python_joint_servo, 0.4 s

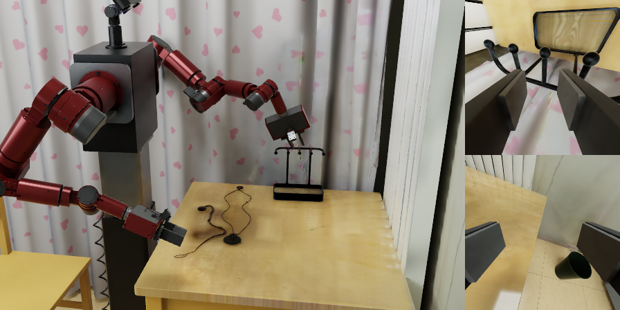R joints 52 -93 79 115 -50 -15 -154, 286 -441 172, 92 -2 -39, 10 -95 28, 78. L joints -144 -111 139 -43 2 91 41, 611 253 221, 38 31 -87, -92 1 -40, 32. Camera 566 -1712 883, -10 93 -34, 99 10 0
right.servo_j([0.910, -1.616, 1.372, 2.006, -0.867, -0.261, -2.692])
right.gripper.move(0.078)
left.servo_j([-2.505, -1.932, 2.420, -0.744, 0.026, 1.590, 0.713])
left.gripper.move(0.032)

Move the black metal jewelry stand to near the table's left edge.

left.servo_j([-2.542, -1.934, 2.408, -0.775, 0.008, 1.643, 0.734])
